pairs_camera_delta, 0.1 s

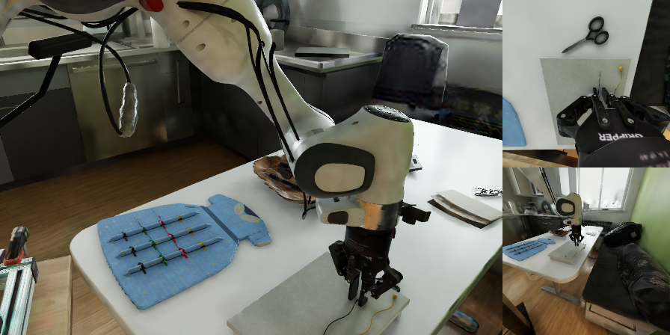R 194 232 697, 0 90 44, 67 32 -67, 19. Camera 572, 0 -90 -44

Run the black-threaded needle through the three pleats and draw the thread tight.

position x=+0 y=+1 z=+0 grip=-5
